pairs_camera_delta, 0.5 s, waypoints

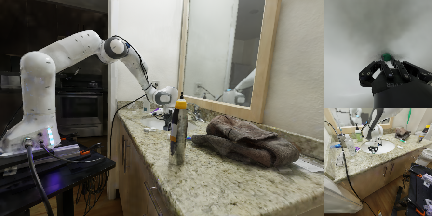R 31 199 1113, -11 98 14, 28 -10 95, 31. Camera 242, 5 -99 -15

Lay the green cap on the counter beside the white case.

position x=-13 y=-74 z=-25 rotation rx=-0.4 ry=+0.4 rz=-1.9 grip=-27
